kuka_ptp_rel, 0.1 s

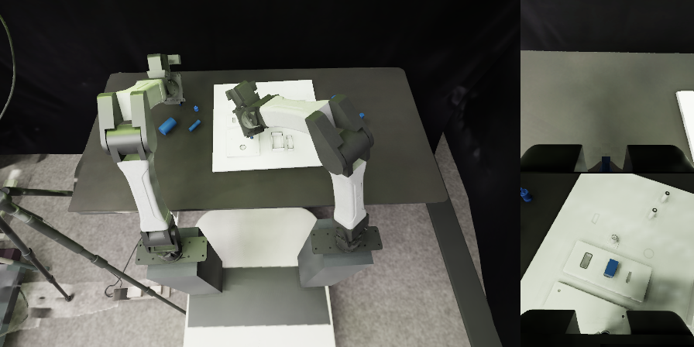R joints 38 112 76 -21 11 13, 369 6 41, 54 17 -82, 35 -94 4, 9. L joints 1 121 85 -10 2 2, 529 260 43, 70 -1 -71, -2 -100 0, 7. Camera -192 2 830, 46 -2 -89, -6 -100 -1

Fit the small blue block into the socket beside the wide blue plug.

R: PTP_REL {A1 -0.02, A2 -1.17, A3 -3.00, A4 3.95, A5 -0.04, A6 0.00}
R: GRIP(0.0)
L: GRIP(0.0)
